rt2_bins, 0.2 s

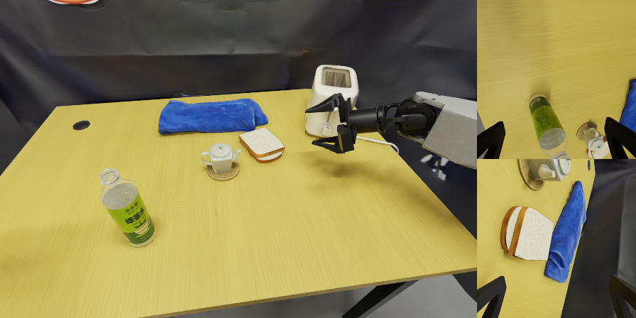R 641 -177 144, 44 80 -41, 31 29 90, 89. L 419 419 278, 33 0 -94, 94 -1 33, 86. Base. Head -5 44. Camera 162 55 508, 72 -6 -69, -8 -100 -1

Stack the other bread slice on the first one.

0 128 122 132 128 128 126 0 128 128 128 128 128 128 9 128 128 128 128 128
